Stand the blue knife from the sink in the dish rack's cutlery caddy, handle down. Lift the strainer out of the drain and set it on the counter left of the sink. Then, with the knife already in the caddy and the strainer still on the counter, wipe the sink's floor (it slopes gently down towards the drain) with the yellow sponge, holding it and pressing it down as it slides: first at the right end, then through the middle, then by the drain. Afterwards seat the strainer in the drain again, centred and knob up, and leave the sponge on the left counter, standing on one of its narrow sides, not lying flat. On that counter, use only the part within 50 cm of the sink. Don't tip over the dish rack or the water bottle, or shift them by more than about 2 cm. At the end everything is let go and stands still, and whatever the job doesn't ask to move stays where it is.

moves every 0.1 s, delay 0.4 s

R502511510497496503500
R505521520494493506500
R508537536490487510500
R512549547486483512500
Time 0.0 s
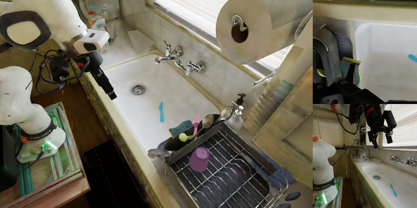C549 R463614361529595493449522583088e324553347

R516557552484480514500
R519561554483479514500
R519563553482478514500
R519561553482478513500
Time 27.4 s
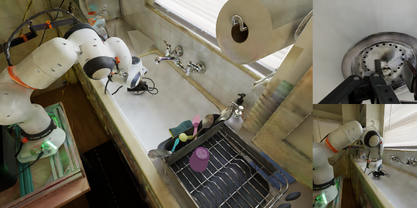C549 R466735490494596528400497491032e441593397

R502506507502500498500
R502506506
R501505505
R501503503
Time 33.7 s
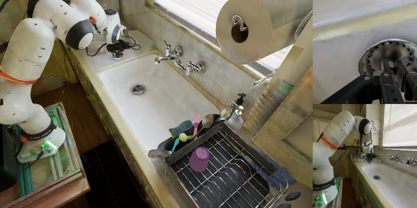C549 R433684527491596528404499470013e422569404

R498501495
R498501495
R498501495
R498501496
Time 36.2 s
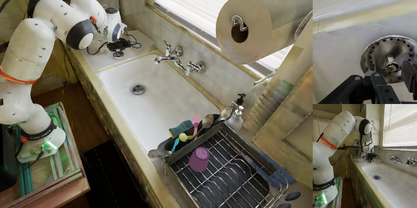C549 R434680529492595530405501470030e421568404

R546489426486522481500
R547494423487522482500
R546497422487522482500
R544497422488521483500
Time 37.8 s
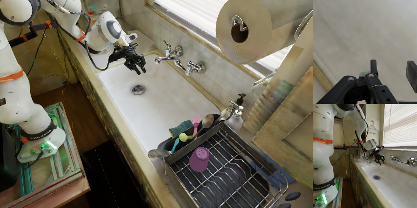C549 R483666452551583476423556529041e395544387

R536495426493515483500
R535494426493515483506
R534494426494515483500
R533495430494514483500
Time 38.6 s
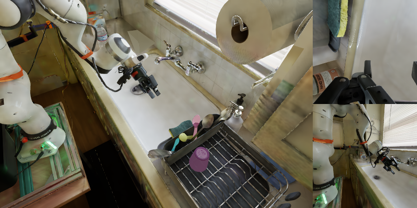C549 R504664403560561448455579542055e398543382

R519502480496504491500
R515502491497502494500
R513502499497501495500
R512502504497500496500
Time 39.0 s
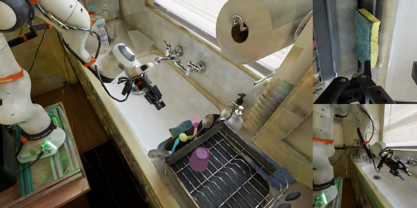C549 R510662384559552439470585543055e400544380

R512502505497500497500
R512502506497499497500
R512502506497499497500
R511503506498500497500
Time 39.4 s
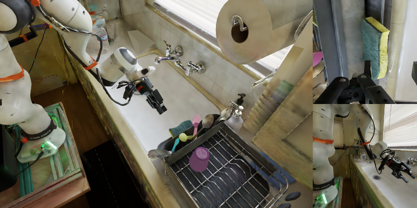C549 R511663379559550436474586543055e401544379

R509503506
R506502505
R504500503
hold
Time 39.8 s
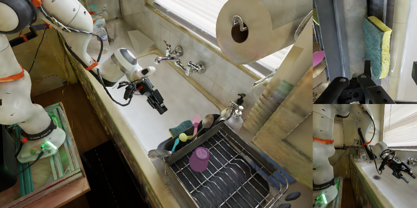C549 R512662379560548436475587542055e402545380

R499498499
R498498498
R498498498
R498498498
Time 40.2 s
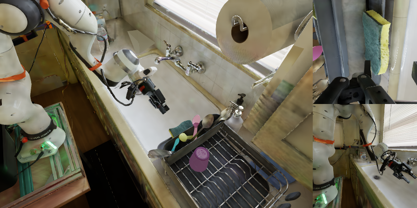C549 R514664381561546435477588541055e405546381

R498498498
R498498498
R498498498
R498498499
R497498499
R497499499
R497499499
R497500499
R498501500
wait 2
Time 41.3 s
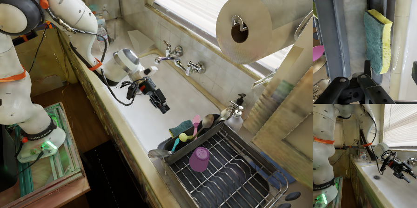C549 R514663380561546435477588542055e405546381

hold
hold
R506505498495499498500
R511510494490499496500
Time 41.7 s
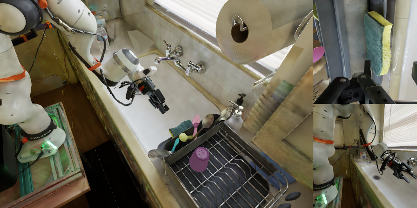C549 R514663380560546435477588541055e404546381

R520518489483500493500
R526527487478501490500
R533532488478501488495
R538534488479501488495
R540529486483501490500
R539523484487501492500
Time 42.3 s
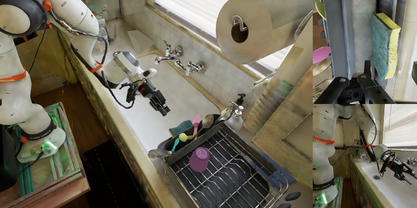C549 R515663377563538432480592532055e408548382

R534515486492501494500
R529509488495500495500
R523505492497500496500
R518504494498500497500
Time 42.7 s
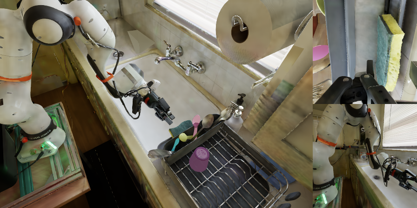C549 R521669372565520426487598515049e419557388

R515505496
R513506497
R511507498
R510508499
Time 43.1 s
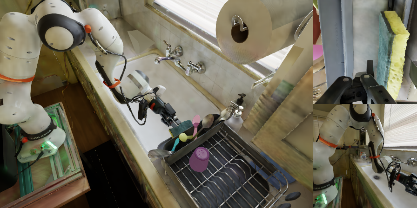C549 R529672366565513425490599509049e425564390

R509508500
R509508501
R509508501
R509508501
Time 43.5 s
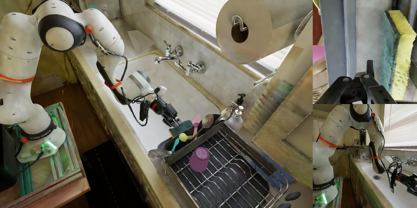C549 R530672365565512425491599508049e426564390

R507508501
R505507501
R503504501
hold
R500498501
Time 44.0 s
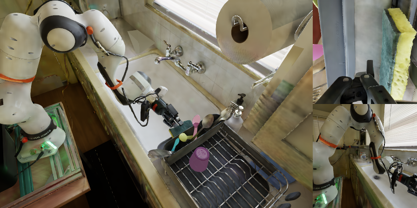C549 R531672365565512425492599508049e427565390

R499497500
R498497500
R498497500
R498497500
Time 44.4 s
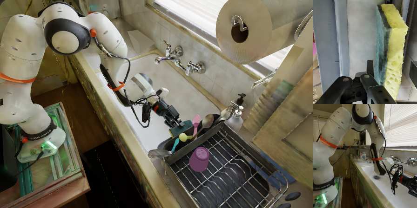C549 R533675365565511425492599508049e428567391

R498497500
R498497500
R498497500
R498497500
R498497500500500500460
R498498500500500500460
R497499500500500500460
R497500500500500500463
R497500500500500500473
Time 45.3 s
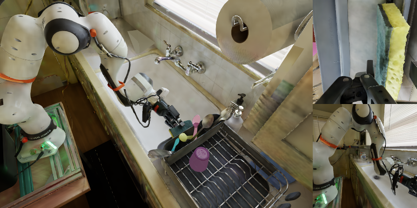C549 R533674365565511425492599508048e428567391

R498500499500500500482
R499500499500500500486
R499500499500500500486
R500500500500500500486
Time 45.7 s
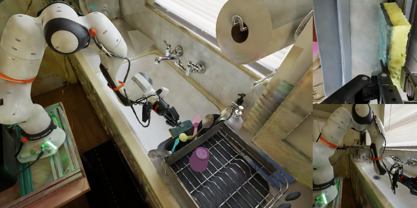C549 R533674365565511425492599508016e428567391

hold
hold
hold
hold
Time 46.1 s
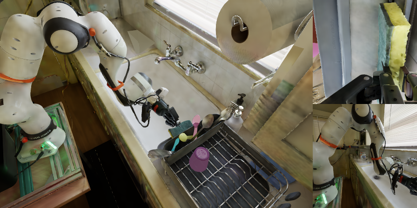C549 R532674365565511425492599508014e427566391

R493494512
R485488524
R474482538503500502490
R465478546505501503490
R465484547511502507490
R469491543514502511490
R478509534519502515490
R487523527522501517490
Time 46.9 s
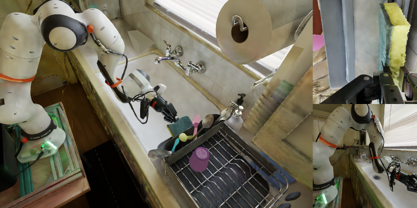C549 R529672372566512426492599510014e425564392

R491533522524501518490
R493539520525501518490
R494541520526501518490
R494540522526501518490
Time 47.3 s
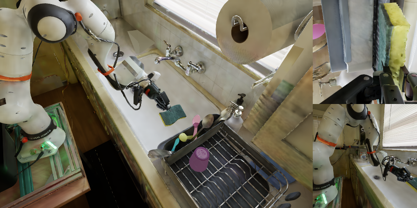C549 R521670387565528429485596524014e418558392

R495541523526501518490
R497541523526500517490
R498542523526500517490
R498545522526500516490
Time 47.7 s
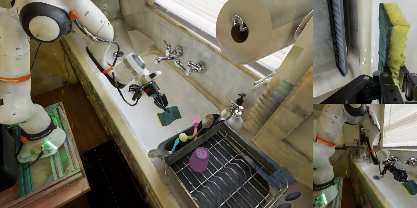C549 R519679392559551438473586544014e417556388

R497549521526500516490
R497552521527500516490
R499555518524500514490
R502556515522500512490
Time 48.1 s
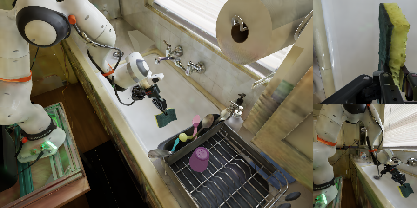C549 R515692399548576456460563566014e419556383

R506551512517500509490
R509546511513500507490
R512538510509500504490
R513531510506499502490
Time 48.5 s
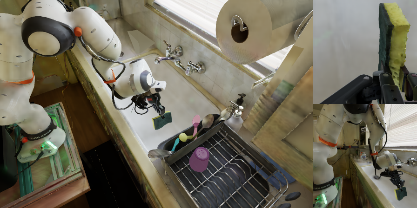C549 R511705403535590476453539579014e425560378

R514525509504499501490
R514521507503499500490
R514517505
R513515504
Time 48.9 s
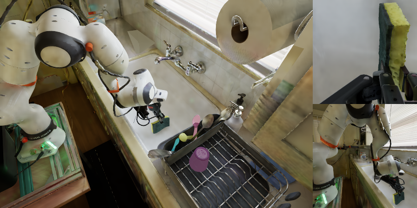C549 R509717404529595486451527583014e432566375

R513512503
R513509504
R512508504
R512507504
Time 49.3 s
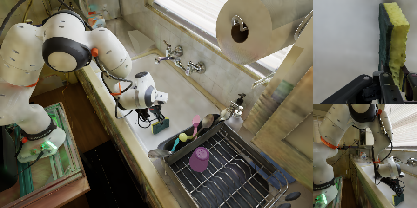C549 R510721405528595488450525583014e434570376

R511507504
R510507503
R507506503
R504505502
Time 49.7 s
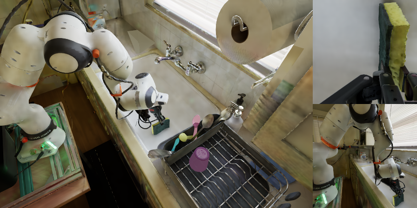C549 R510722405528595488450525583014e435571376

R502505501
R500505500
R499505500
R498505500
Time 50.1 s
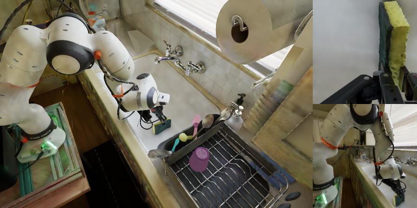C549 R513722406529595489450525583014e436572376

R498505500
R498505500
R498505500
R498505500
R498505500
R498505500
R509505488
R519506477498500500490
R531506464
R537507454497500500490
R536508452497500501490
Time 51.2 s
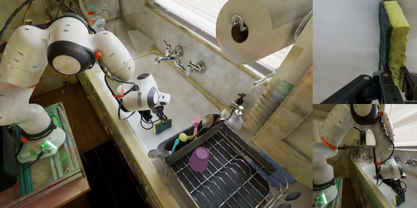C549 R513722406529595489450525583014e436573376

R533508455
R519509477
R507509496
R491509522501500504490
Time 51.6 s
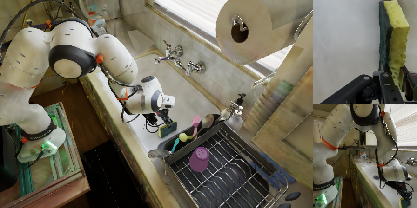C549 R522722398532594487451528583014e438575374

R480509540502500505490
R472509555503500505490
R466509564503500506490
R462509565503501506490
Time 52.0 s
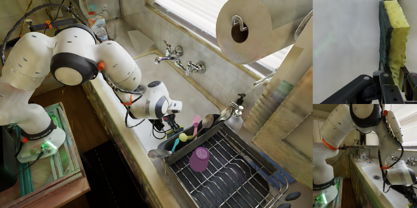C549 R530722391533593486452530582014e440578371

R459509563503502507490
R454509557503503507490
R449509553503503508490
R443509549503503508490
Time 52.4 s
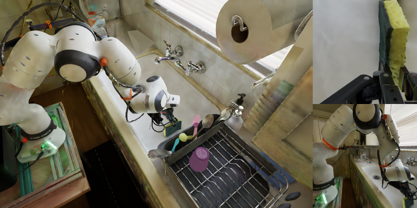C549 R527722405533594489450527582014e440578375

R438509547503502508490
R432509546503502509490
R428509546503502509490
R426509545503502509490
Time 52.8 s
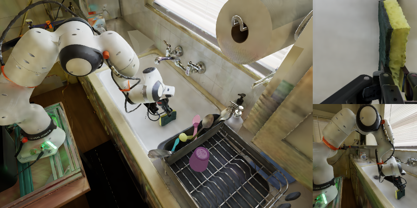C549 R521722423532595493449523583014e438578382

R426509543503503509490
R426509543503503509490
R427510542502502509490
R428510543502502508490
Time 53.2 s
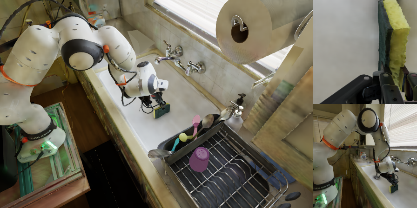C549 R511723437530595497448519584014e436577388

R429510543501502508490
R430511542500502507490
R431511542499502507490
R434511540498502507490
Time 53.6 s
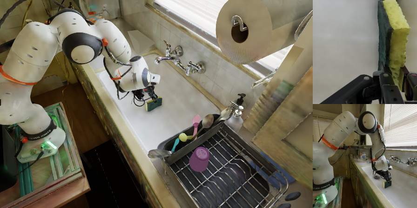C549 R498723452528596501448514584014e433576394

R437511539498502506490
R448511531498502506490
R458510524498502505490
R483508502498503504490
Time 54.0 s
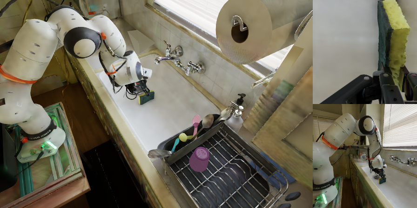C549 R485724467526597504448511585014e430576401

R502507484498503504490
R519506468498502504490
R532505457497502504490
R537505453497501504490
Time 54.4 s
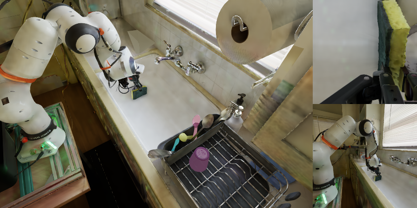C549 R473725478524597504447509584014e426576407

R536505454497500503490
R520507476497500503490
R505508499497500503490
R491510524497500504490
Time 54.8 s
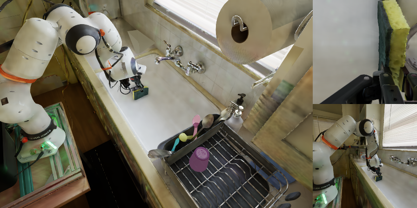C549 R476724476523597505449508585014e427576406

R483510542497499504490
R479507548497499504490
R478503546497499504490
R482490530497499504490
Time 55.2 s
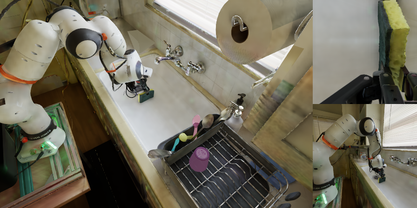C549 R486724470524597504450508586014e430577402

R487478514497499504490
R492473502497499503490
R495470494497499503490
R495474490497500502490
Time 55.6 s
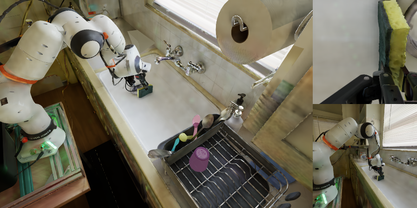C549 R483724483523597504450509586014e429580407

R494478487496500503490
R492484486496499503490
R490487486496499503490
R489488486496499503490
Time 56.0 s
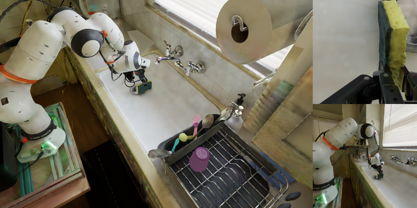C549 R482720488523597505449507586014e428580408

R489488486496499503490
R490488487497499503490
R493490490
R496493493
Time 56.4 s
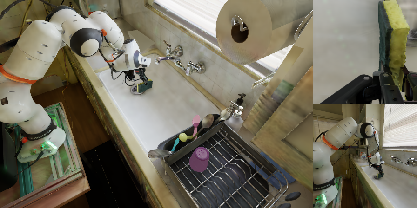C549 R483718488523597505450508586014e428579408

R498498496
hold
R500503502
R501503503
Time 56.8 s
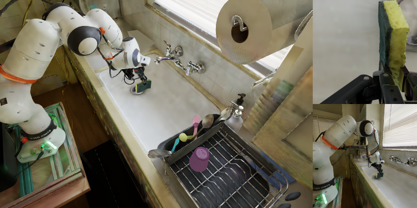C549 R481716486520598502449509585014e427577406

R502502504
R502502504
R502502504
R502502504
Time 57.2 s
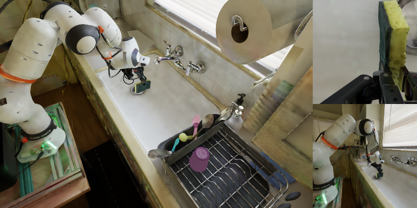C549 R480715484520598501448509585014e427575405

R502502504
R502502504
R502486506499495499490
R502470508498490499490
R500449517497483498490
R499431522496478498490
R497422529495474497490
R495420533495472497490
R491425536495470497490
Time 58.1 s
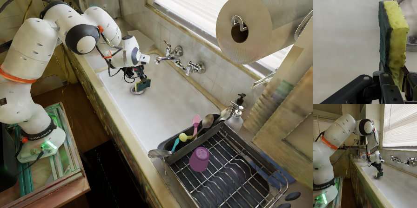C549 R480712487520598503444509582014e426574405

R489431538495470498490
R486439538496470499490
R484446539497470500490
R481457540498470501490
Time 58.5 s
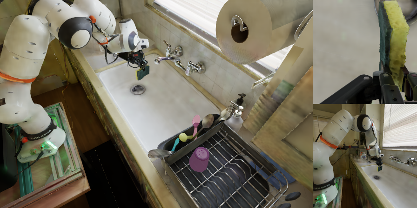C549 R479691498521598506425512565014e422567403

R479465541498470501490
R476476544499470502490
R473485547499470503490
R470493550500470504490
